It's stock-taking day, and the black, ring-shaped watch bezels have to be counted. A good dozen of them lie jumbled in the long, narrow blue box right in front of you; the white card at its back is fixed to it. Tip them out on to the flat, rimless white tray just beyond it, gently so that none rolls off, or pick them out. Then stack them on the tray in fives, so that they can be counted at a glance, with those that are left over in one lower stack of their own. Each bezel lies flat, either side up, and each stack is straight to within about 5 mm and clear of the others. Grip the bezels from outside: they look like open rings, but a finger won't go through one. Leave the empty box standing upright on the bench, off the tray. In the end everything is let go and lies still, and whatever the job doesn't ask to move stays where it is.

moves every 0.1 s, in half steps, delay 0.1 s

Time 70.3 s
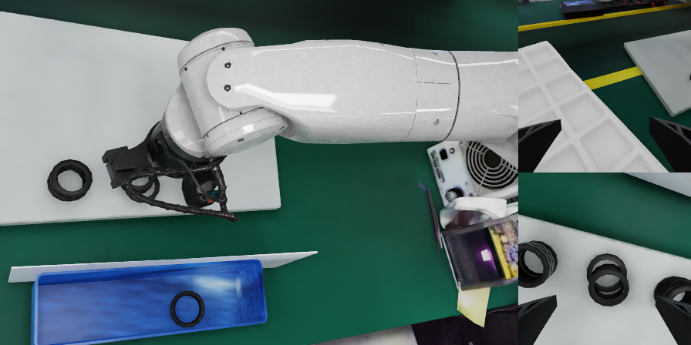C557 R535654311499600503407500462090e608558302 L437644274520557580597499476090e485627178

R540424437497520499500
R548460409500520500500
R556486387497516499500
R556494387497516499500
R555512389496514500480
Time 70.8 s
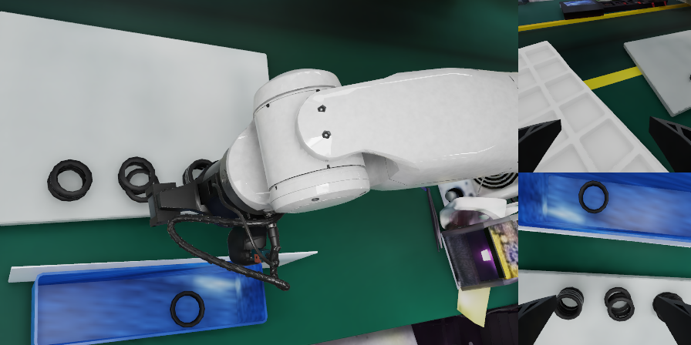C557 R547644289500600502402500481090e619552299 L437644274520557580597499476090e485627178

R555528392496514500480
R537570430497508499490
R517604465
R509594484
R507568492
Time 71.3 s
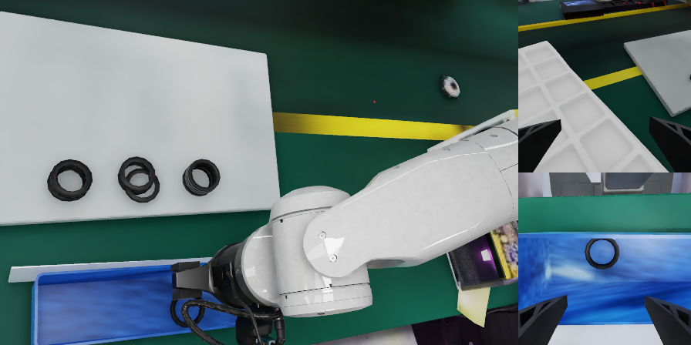C557 R555661274499600501401499487071e620558300 L437644274520557580597499476090e485627178

R502532499
R503510496
hold
hold
R502516483
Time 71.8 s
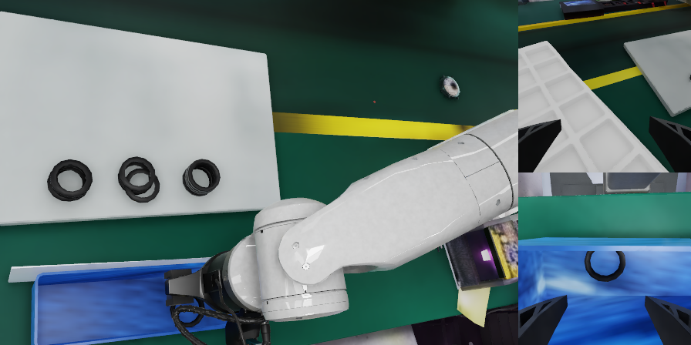C557 R555665274500600500401500487071e617563301 L437644274520557580597499476090e485627178

R506530465
R507550459
R505564468
R505552484
R503534494
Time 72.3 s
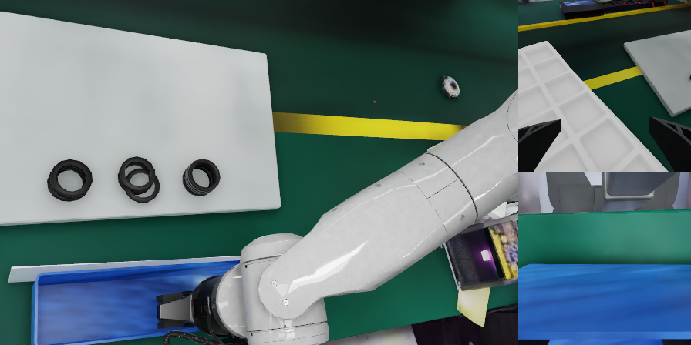C557 R556677267500600500401500487071e612569303 L437644274520557580597499476090e485627178

R500518500500500500460
R502508499499500498460
R500502500500500500475
R500500500500500500481
R500500500500500500481
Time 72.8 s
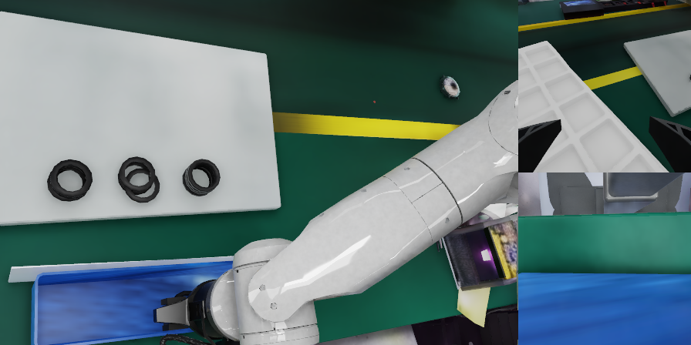C557 R556679267500600500401500487050e612570303 L437644274520557580597499476090e485627178

R500500500500500500481
R500478500
R500454500
R492410502
R489380501
R484366504
R483364507
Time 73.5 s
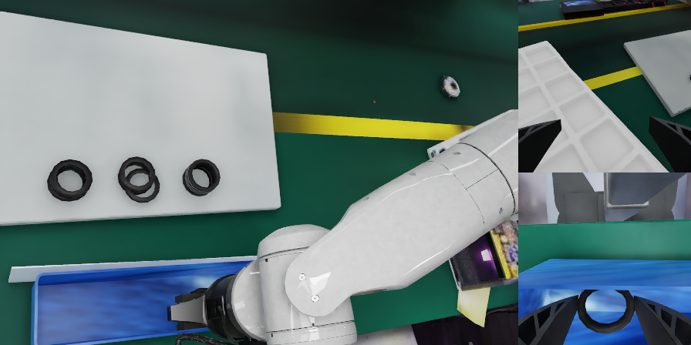C557 R556656266501600499401501487050e616560301 L437644274520557580597499476090e485627178

R464402552502490504490
R448440593502480504490
R443474620504480503490
R444494627504476503490e472484504
R446508626503474501490e459492509
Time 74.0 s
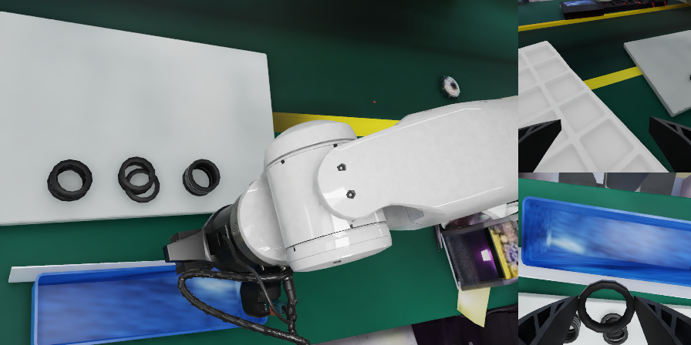C557 R544643287499600499405499469050e617552299 L437644274520557580597499476090e485627178

R447512627502474499490
R454550603502482499490
R463586582502488499490
R485608538499494498490
R496612514
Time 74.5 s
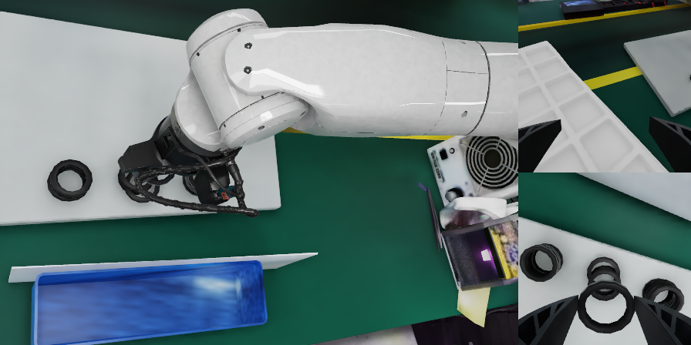C557 R534658312499600501411500454050e607558303 L437644274520557580597499476090e485627178

R501586497
R501558497
R498526501500500500540
R501510497499500498540
R498500501500500500530
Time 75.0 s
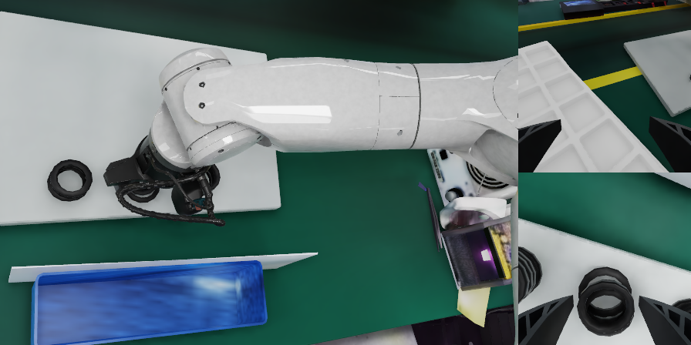C557 R534671311500600500411500454079e603567304 L437644274520557580597499476090e485627178

R500500500500500500511
hold
hold
hold
R500508500500520500494
R500514500500540500494
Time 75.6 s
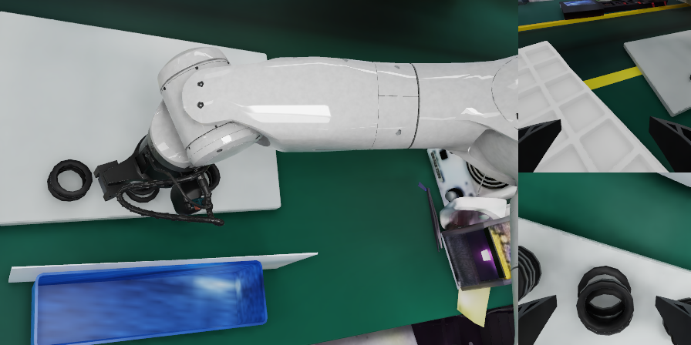C557 R534672311500600501408500460087e603569304 L437644274520557580597499476090e485627178

R501522497498568501500
R499526498498590501500
R502516499500596500500
R499504498500598500500
R497498499498596501500
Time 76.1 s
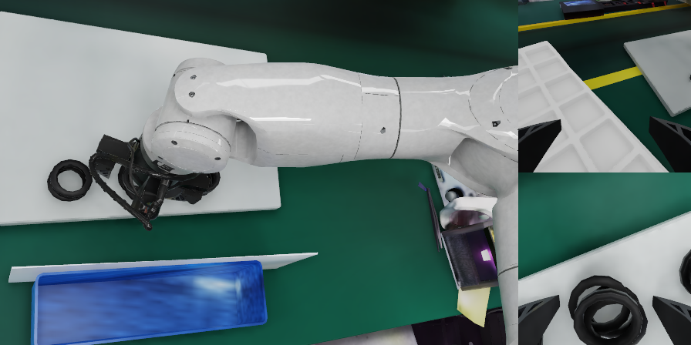C557 R534676311500600501408500539084e604576303 L437644274520557580597499476090e485627178

R497500499498596501500
R497500499499574503500
R496500497498550501500
R497500499500526500462
R496500500501506502462
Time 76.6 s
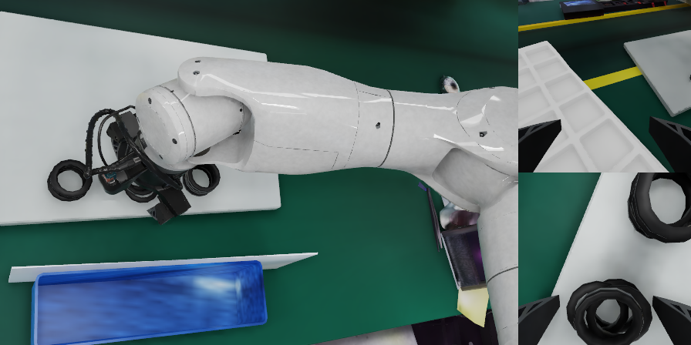C557 R534676311500600500445500584070e606583302 L437644274520557580597499476090e485627178

R497500499500500500477
R500500500500500500495
R500498500500500500495
R500498500500500500495
R500498500500500500539
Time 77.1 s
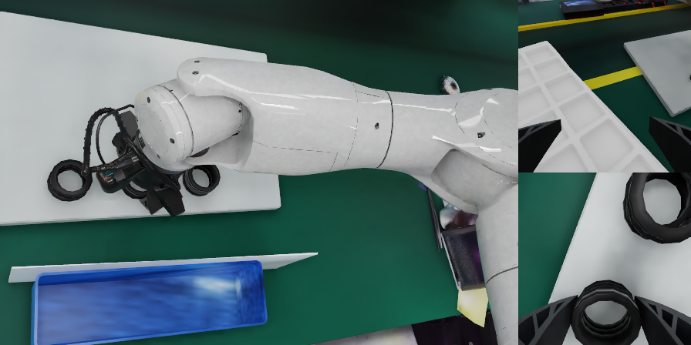C557 R534676311500600500445500584051e606583302 L437644274520557580597499476090e485627178

R500498500500500500539
R500472500500500500527
R500444500500500500508
R499404507
R505378509
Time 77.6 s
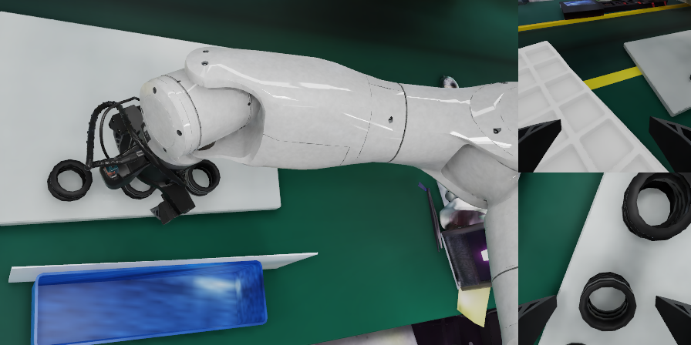C557 R535666310501600499445501584090e607577303 L437644274520557580597499476090e485627178

R508394514
R511424512
R507464505e508462498
R500488504e500478500
hold
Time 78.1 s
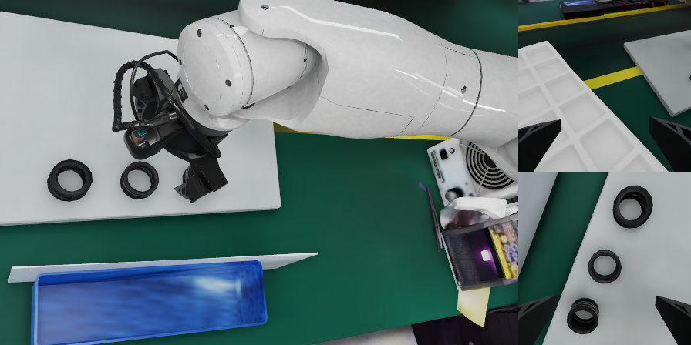C557 R536649313500600500445500584090e610566303 L437644274520557580597499476090e485627178

hold
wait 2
R492504498500488500500
R485508497500476500500
R477514495500456500500
R469518494500442500500
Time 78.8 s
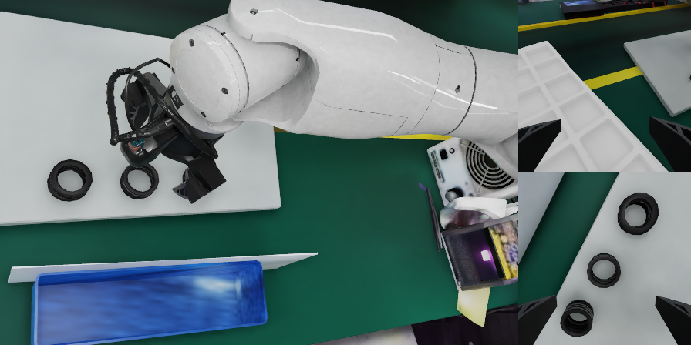C557 R533651312499600500430500571090e607564303 L437644274520557580597499476090e485627178

R464520493501438497500
R464520493502438499500e453484501
R464520493500438500500e454486500
R466520496501438497500
R463520495502436499500
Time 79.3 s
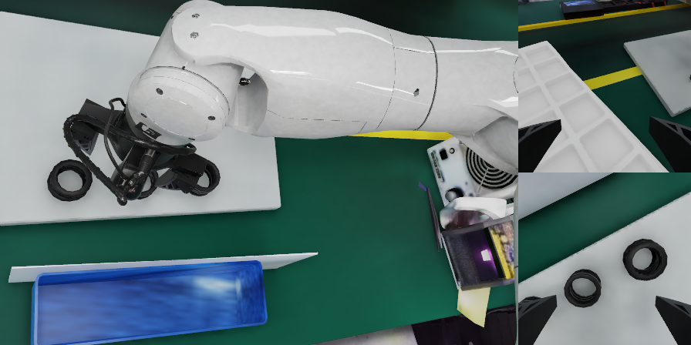C557 R523656310500600500402500519090e596562304 L437644274520557580597499476090e485627178

R462520493502436499500
R464522493500438500500
R463522491500438500500
R471522493500440500500
R476522493500442500500
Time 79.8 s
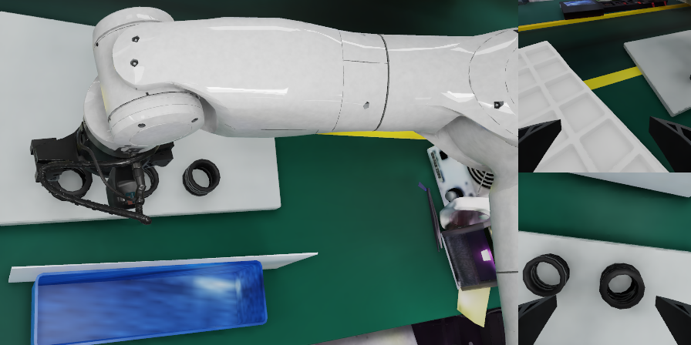C557 R514661308499600500408499460090e587564303 L437644274520557580597499476090e485627178

R482532496502466499500
R482542496500486500500
R491554496
R499558498
R504548498
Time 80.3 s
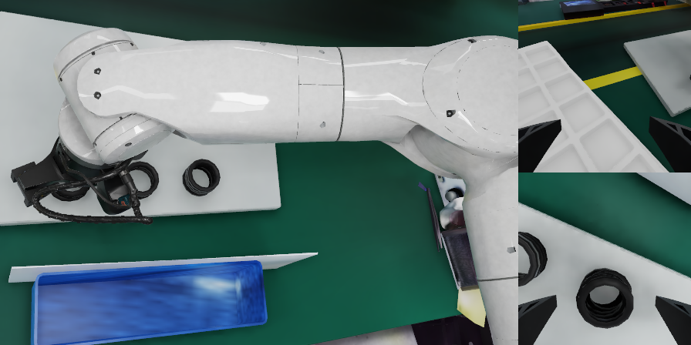C557 R510672307499600500417499445090e582569302 L437644274520557580597499476090e485627178

R500534500
R498518501
R500508500
hold
hold
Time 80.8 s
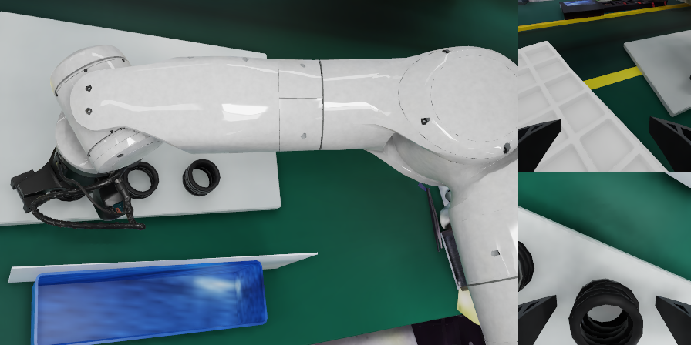C557 R510676307499600500417499445090e580573301 L437644274520557580597499476090e485627178

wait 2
R500500500502500499460
R500502500502500499460
R502502499499500498471
R502500499499500498490
hold
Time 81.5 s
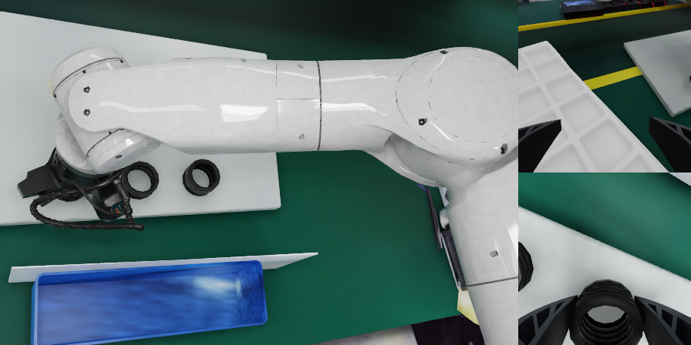C557 R510676307500600500417500445051e580573301 L437644274520557580597499476090e485627178

hold
hold
R500500500500500500540
R500498500500500500540
R500474500500500500526
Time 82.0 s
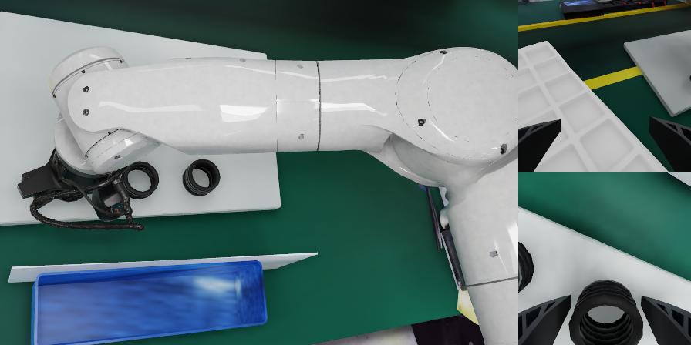C557 R510676307500600500417500445083e581571302 L437644274520557580597499476090e485627178

R500448500500500500507
R517412511
R536390516
R571404529
R596430534
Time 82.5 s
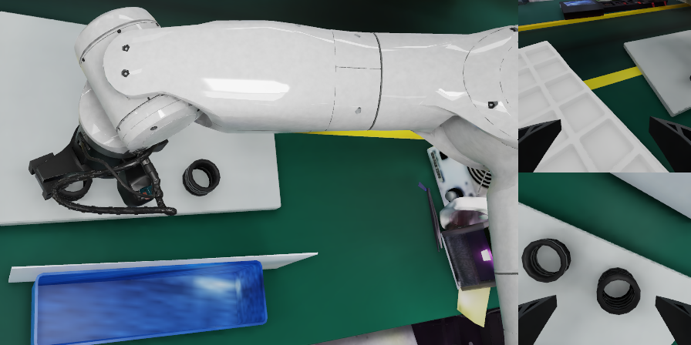C557 R518656309500600500417500444090e590561303 L437644274520557580597499476090e485627178

R589456529
R564470522
R534484511
R510494506
hold
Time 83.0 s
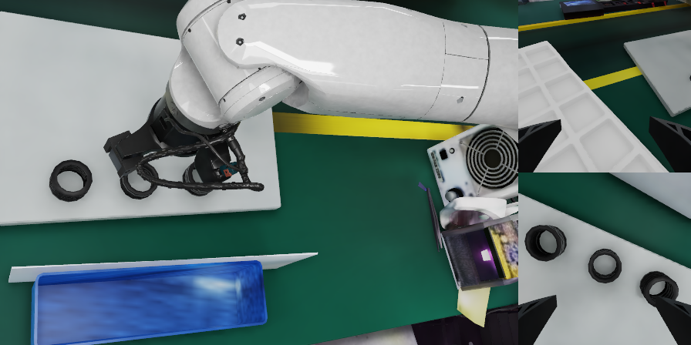C557 R532649313500600500417500445090e605554302 L437644274520557580597499476090e485627178

hold
hold
hold
hold
hold
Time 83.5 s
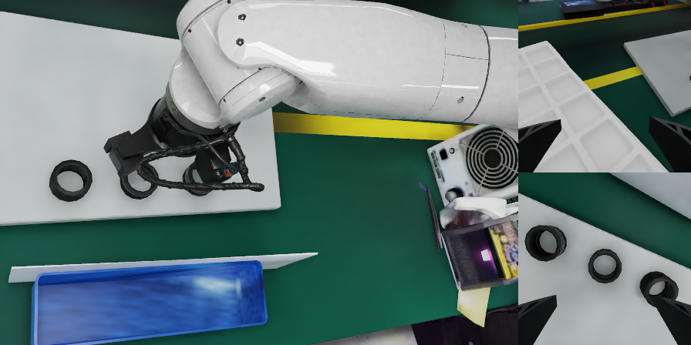C557 R532649313500600500417500445090e605554302 L437644274520557580597499476090e485627178

hold
hold
hold
hold
hold
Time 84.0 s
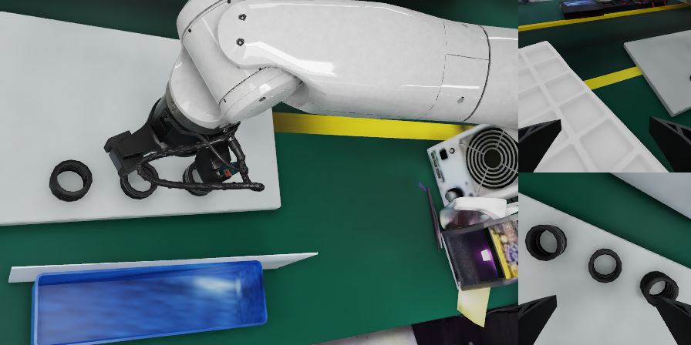C557 R532649313500600500417500445090e605554302 L437644274520557580597499476090e485627178

hold
hold
hold
hold
hold
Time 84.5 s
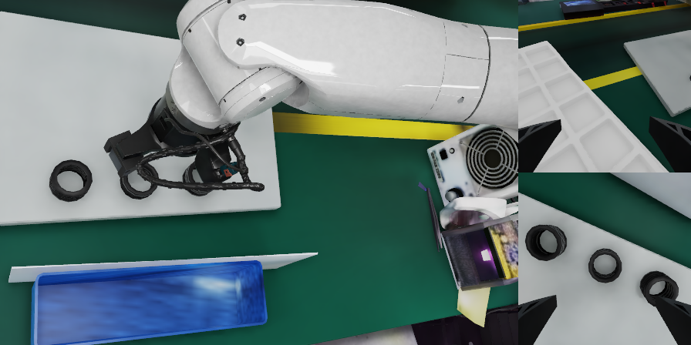C557 R532649313500600500417500445090e605554302 L437644274520557580597499476090e485627178

done
